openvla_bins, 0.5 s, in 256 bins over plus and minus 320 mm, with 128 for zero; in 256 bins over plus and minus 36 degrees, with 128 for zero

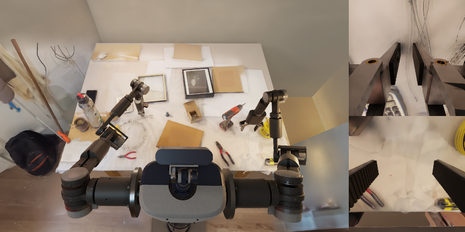R 463 89 1330, 1 55 84, 100 2 -2, 75. L -227 -17 1509, 1 52 86, -5 86 -51, 18. Camera 1293, -1 -52 -85

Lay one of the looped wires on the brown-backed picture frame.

128 128 128 128 128 128 255 128 128 129 128 127 128 21
